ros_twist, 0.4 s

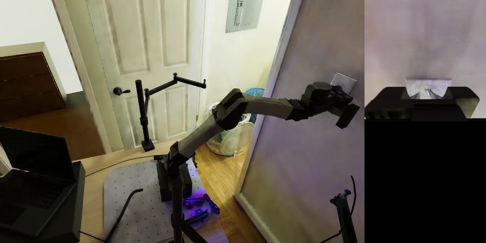R 681 -1 361, 98 16 7, 7 5 -100, 28. Camera -86 -562 771, 17 76 -62, 98 -22 0

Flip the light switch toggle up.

twist: {linear: {x: 0.002, y: -0.001, z: 0.001}, angular: {x: 0.00, y: 0.00, z: 0.00}}
gripper: {position: 0.028}
